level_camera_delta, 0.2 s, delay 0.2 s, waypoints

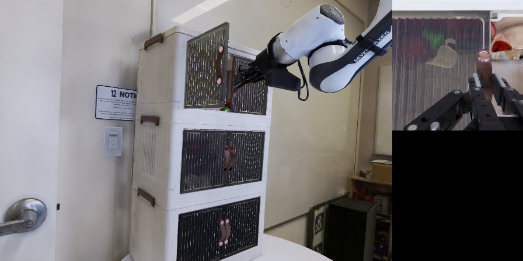R 141 -141 844, -50 39 77, -84 0 -54, 19. Camera 540, 0 3 100, 100 -5 0

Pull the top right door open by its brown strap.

R535500465500500500481
